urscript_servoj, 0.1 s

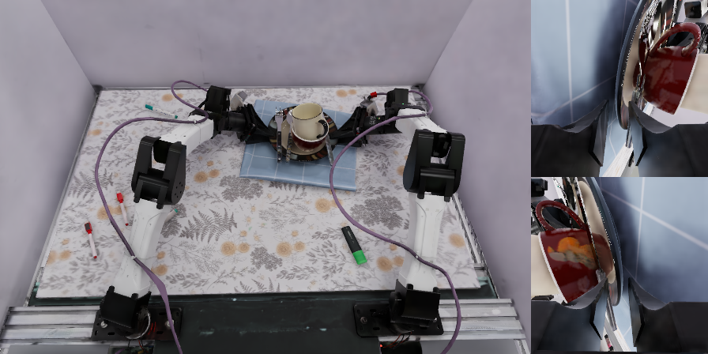R joints -8 147 116 -36 -60 22, 524 -224 28, 31 82 -48, -11 -47 -88, 23. L joints -18 153 123 -14 47 -50, 534 -12 29, 25 -84 -48, 6 -48 88, 23. Camera -101 15 831, 52 -2 -86, -2 -100 1
servoj([-0.1417, 2.5733, 2.0187, -0.6277, -1.0407, 0.3883]) # right
rq_move(191) # right
servoj([-0.3087, 2.6757, 2.1432, -0.2464, 0.8144, -0.8731]) # left
rq_move(190) # left

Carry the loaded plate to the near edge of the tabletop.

servoj([-0.1441, 2.5731, 2.0236, -0.6286, -1.0440, 0.3869]) # right
rq_move(193) # right
servoj([-0.3085, 2.6741, 2.1403, -0.2429, 0.8196, -0.8740]) # left
rq_move(193) # left
